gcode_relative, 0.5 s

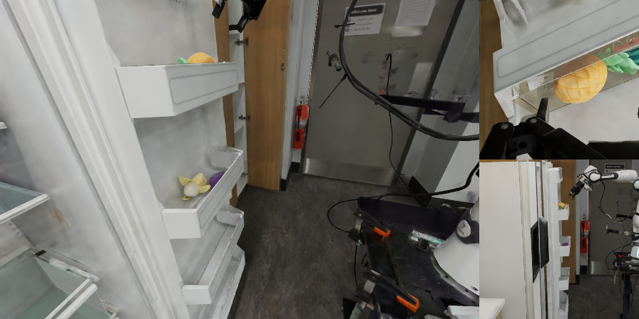R 632 -96 501, 60 4 -80, 27 93 25, 88. Camera 374 457 413, 36 -82 -45, -92 -38 -4

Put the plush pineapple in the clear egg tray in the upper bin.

G91 G1 X-9.3 Y-0.3 Z4.0 A0.0 B0.3 C-0.1 S87.6
